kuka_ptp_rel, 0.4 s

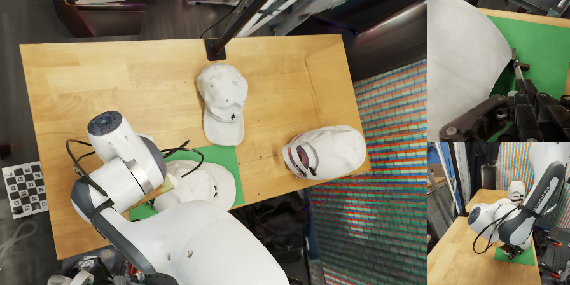R joints 10 24 20 -126 -20 115 11, 361 157 29, -38 -42 -82, -57 81 -15, 3. Camera 383 292 886, 19 -35 -92, 15 -91 38

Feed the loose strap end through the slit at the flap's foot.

PTP_REL {A1 1.46, A2 -0.27, A3 -0.48, A4 -0.57, A5 -2.46, A6 -0.60, A7 3.37}
GRIP(0.0)
